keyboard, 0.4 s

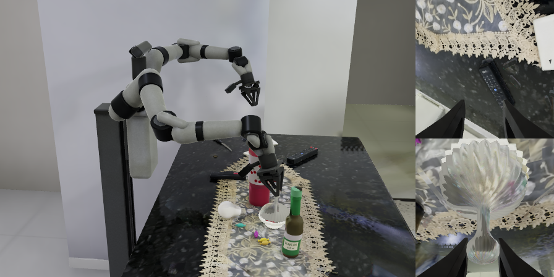R 230 673 1334, 30 94 -18, 41 5 91, 25. L 204 532 1913, 26 92 -28, -26 35 90, 33. Camera 800, 0 34 94, 100 0 0

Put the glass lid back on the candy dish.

R> d1 w1 x14
